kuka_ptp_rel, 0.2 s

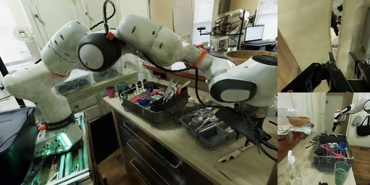R joints -38 59 6 -64 8 128 -40, 677 -418 71, 18 9 -98, -2 100 9, 28. Camera 179 -651 515, 30 85 -43, 92 -38 -10

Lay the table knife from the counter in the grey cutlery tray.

PTP_REL {A1 -0.02, A2 -0.22, A3 0.03, A4 -0.40, A5 0.06, A6 0.28, A7 -0.09}
